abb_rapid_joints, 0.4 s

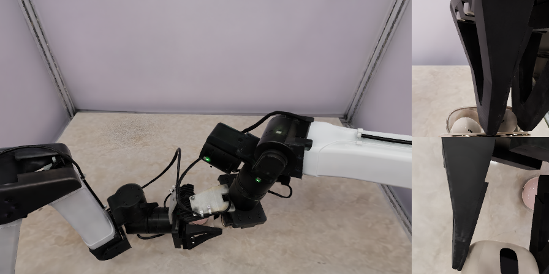R joints 66 102 91 -64 0 -41, 159 -43 170, 10 25 -96, 95 27 17, 17. L joints -56 116 33 86 32 -2, 172 -18 141, 3 -100 4, -100 -3 2, 53. Camera -146 -6 657, 75 2 -66, 3 -100 0
T_ROB_R: MoveAbsJ [66.4,101.5,91.2,-64.0,0.1,-40.8], vmax, fine, tool0;
T_ROB_R: g_MoveTo 16.9;
T_ROB_L: MoveAbsJ [-56.1,116.3,33.3,85.9,32.2,-2.1], vmax, fine, tool0;
T_ROB_L: g_MoveTo 53.4;

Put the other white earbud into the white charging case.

T_ROB_R: MoveAbsJ [66.5,102.0,92.2,-63.9,-0.6,-42.0], vmax, fine, tool0;
T_ROB_R: g_MoveTo 29.5;
T_ROB_L: MoveAbsJ [-56.1,116.3,33.3,85.9,32.1,-2.1], vmax, fine, tool0;
T_ROB_L: g_MoveTo 42.8;
